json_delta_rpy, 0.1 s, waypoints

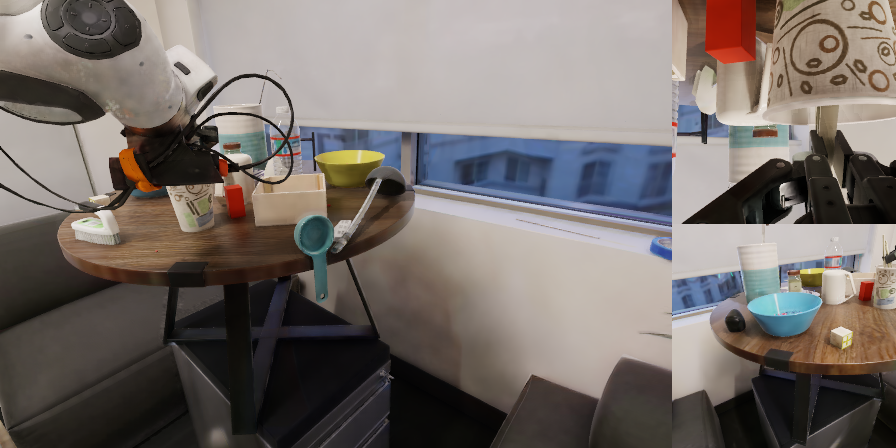R 441 -18 136, 59 66 -47, -74 67 1, 10. Camera 87 -613 241, 74 56 -37, 59 -80 -4

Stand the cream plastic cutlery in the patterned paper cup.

{"arm": {"position": {"x": -1.9, "y": 2.2, "z": -10.5}, "rotation": {"roll": -0.2, "pitch": -0.4, "yaw": -0.2}, "grip": 0.00}}
